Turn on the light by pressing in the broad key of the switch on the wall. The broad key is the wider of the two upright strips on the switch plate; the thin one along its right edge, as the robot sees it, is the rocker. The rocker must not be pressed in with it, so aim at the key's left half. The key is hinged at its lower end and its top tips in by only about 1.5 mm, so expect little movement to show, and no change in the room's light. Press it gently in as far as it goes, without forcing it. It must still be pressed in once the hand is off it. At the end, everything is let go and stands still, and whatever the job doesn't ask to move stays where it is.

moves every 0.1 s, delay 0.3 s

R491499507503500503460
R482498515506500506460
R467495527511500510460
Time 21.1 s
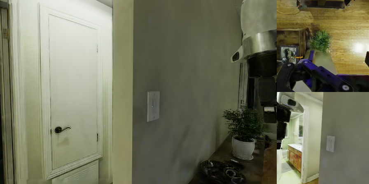C503 R583524338504599490431495428088e665457262

R456494535514500513460
R445493544517500516460
R439493549519501518460
R435493551520501519460
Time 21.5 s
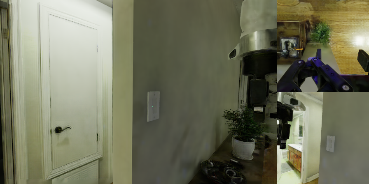C503 R577523343497600497431496428062e665457262

R434493552520501520462
R434493552521501520472
R434493552521501520482
R438494548519501519491
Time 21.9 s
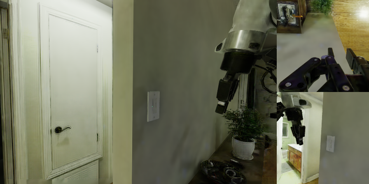C503 R559520358478596517432497427023e661455265

R443495546518501517500
R452496539515501514500
R459497534513501512500
R469496526510501509500
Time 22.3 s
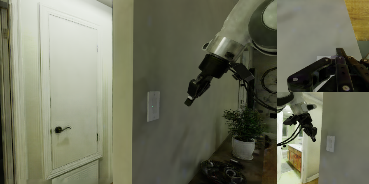C503 R538516375456581539432498427000e653454272

R477495520507501506500
R486495514505501503500
R492495510503501502500
R496495507
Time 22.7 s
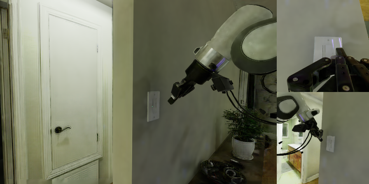C503 R528516383448571548432499427000e647453278

R498496506
R499497505
R499497505
R499498504
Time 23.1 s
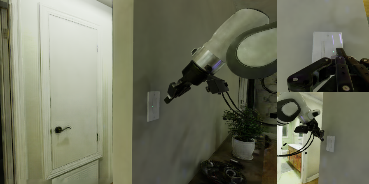C503 R526516384447569549432499427000e645453279

R499499503
R499500502
hold
hold
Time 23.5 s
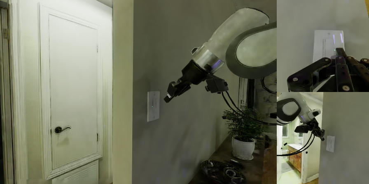C503 R526515385447569550431500427000e645453279

hold
hold
hold
R498502501
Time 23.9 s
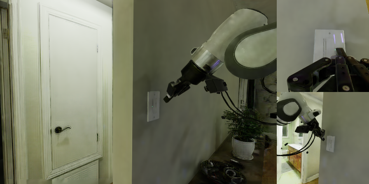C503 R525515385447569550431500427000e644453280

R497503503
R496504504
R495505506
R494505507
R494504506
R494504507
R494504507
R494503506
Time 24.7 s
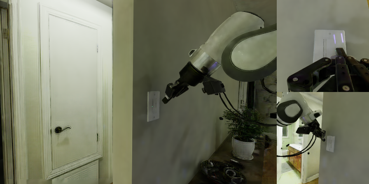C503 R524517387447569550431500427000e642454281

R493503507
R493502507
R493502507
R493502507
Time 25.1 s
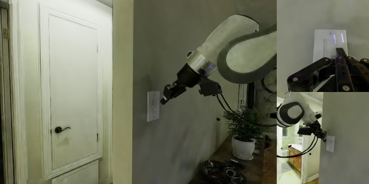C503 R523518388447569550431500427000e641454283

R493502507
R493501506
R493501507
R492500507
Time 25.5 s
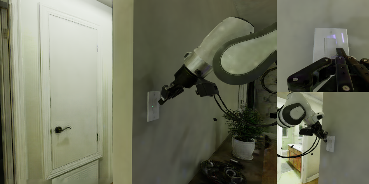C503 R521518390447569550431500427000e639454285

R493500507
R493500506
R494501506
R494501505
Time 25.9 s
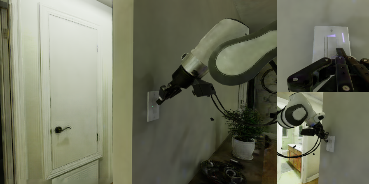C503 R519518392447569550431500427000e637455287

R494501505
R494500505
R495500505
R495501505
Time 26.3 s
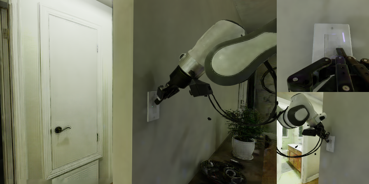C503 R517519393447569550431500427000e636455288

R495501505
R500500500
hold
R501500499
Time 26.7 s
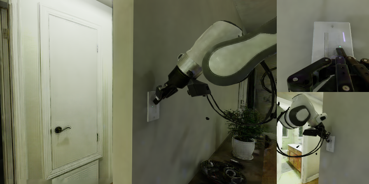C503 R517518394447568550431500427000e635455288

hold
R502499498
R503499497
R504499497
R504499496
R505499495
R505499495
R511498490
R517497484
R526493475
R535490467
R539488463500500500540
R540487461499500500540
R536490466499500499540
R530494470498500499540
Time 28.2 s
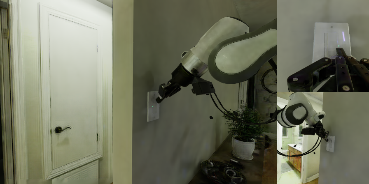C503 R521515390447568551431500428002e639454284

R523499477497500499540
R517503482497500499540
R512505486497500499540
R510506488497500499540
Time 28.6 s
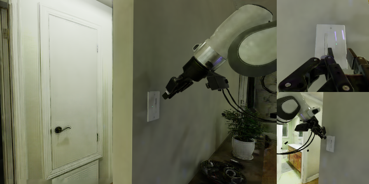C503 R527511384446567552431501428038e646453278

R509505489497500499531
R509504489497500499522
R508503490498500499513
R505501492
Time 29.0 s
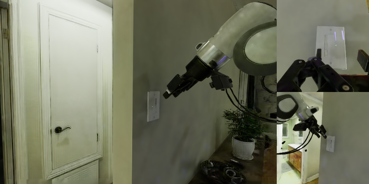C503 R529512383447567552431501428075e648453276

R502500494
R500500497
hold
R498501501
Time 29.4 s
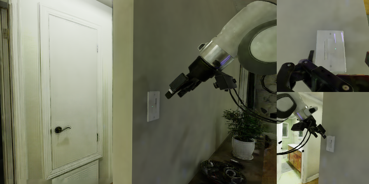C503 R531512381447568551430500428088e649453275

R498501502
R498500502
R498500502
R498500502
R498500502
R498500502
R498500502
R499500502
R499500502
R499500502
R499499502
R499499502
R499498502
R499498502
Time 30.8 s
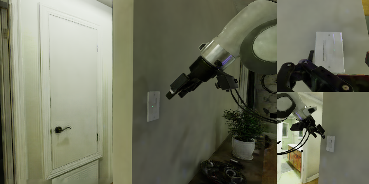C503 R531513381447569550431500428088e650453274

R499499502
hold
hold
hold
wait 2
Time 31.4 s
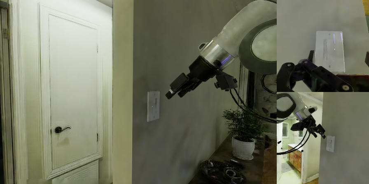C503 R531512381447569550431500428088e649453274

hold
hold
hold
hold
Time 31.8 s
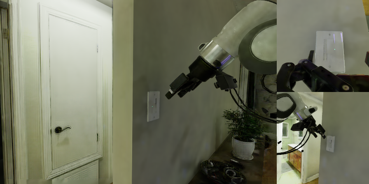C503 R531512381447569550431500428088e649453275

hold
hold
hold
hold
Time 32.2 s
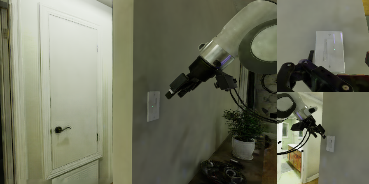C503 R530512381447569550431500428088e649453275

hold
hold
hold
hold
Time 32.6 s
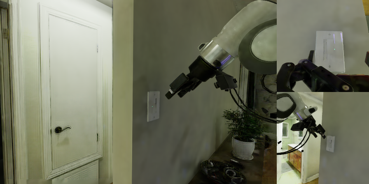C503 R530512381447569550431500428088e649453275

done
